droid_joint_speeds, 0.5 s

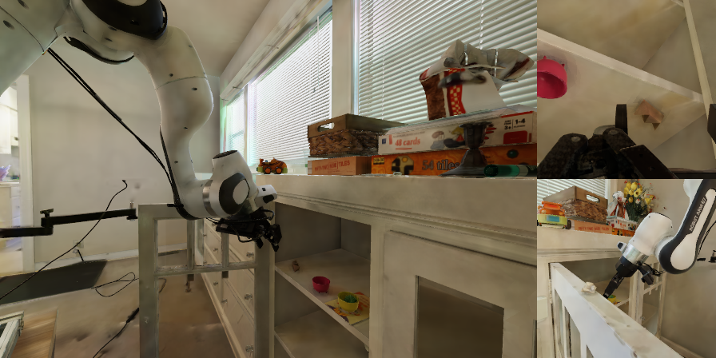R joints 5 29 -3 -129 -24 192 12, 645 83 152, 52 10 -85, -26 96 -4, 60. Camera 192 -462 394, 64 77 -3, 77 -64 0

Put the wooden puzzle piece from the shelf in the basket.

[-0.16, 0.51, 0.09, 0.46, -0.18, 0.26, -0.06, 0.32]
